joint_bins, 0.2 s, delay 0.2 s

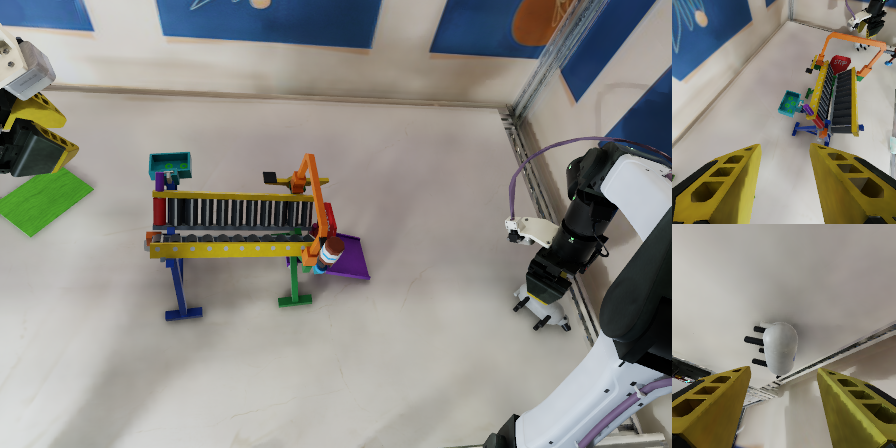R joints -25 111 84 -74 10 -62, 274 -469 65, -25 -9 -96, 62 -78 -9, 66. L joints 9 100 106 -76 45 63, 385 242 280, 35 -66 -67, -88 -47 0, 46. Camera -1 -2 699, 53 -14 -84, -8 -99 12

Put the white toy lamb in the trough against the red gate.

128 128 127 128 128 128 182 128 128 128 128 128 128 127
